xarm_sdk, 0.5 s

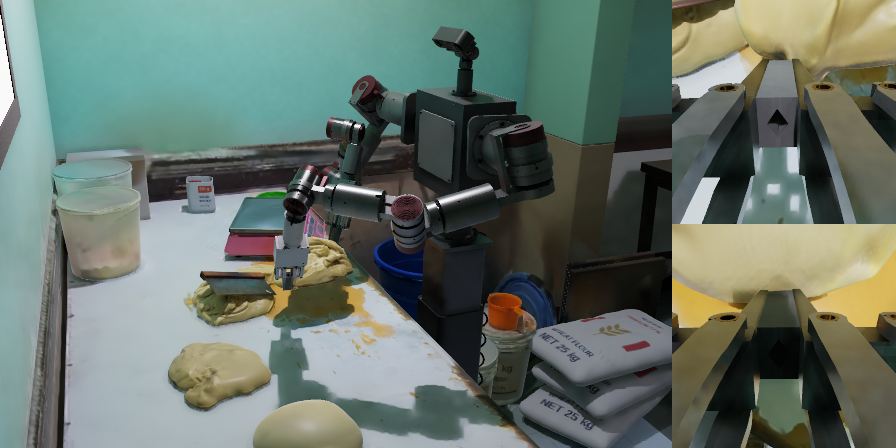R 279 -162 133, 32 21 -92, 55 -83 1, 0. L 493 69 129, -7 -55 -83, -99 16 -2, 0. Camera 943 1674 907, -32 -88 -34, -94 35 0
right.set_servo_cartesian([278.9, -161.5, 132.6, 179.7, -22.5, 33.8])
right.set_gripper_position(0)
left.set_servo_cartesian([493.2, 69.3, 128.6, -179.0, -33.8, -99.5])
left.set_gripper_position(0)

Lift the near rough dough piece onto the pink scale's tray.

right.set_servo_cartesian([291.6, -175.7, 172.6, 179.8, -23.5, 35.6])
right.set_gripper_position(1)
left.set_servo_cartesian([494.0, 51.5, 168.5, -179.5, -34.4, -100.4])
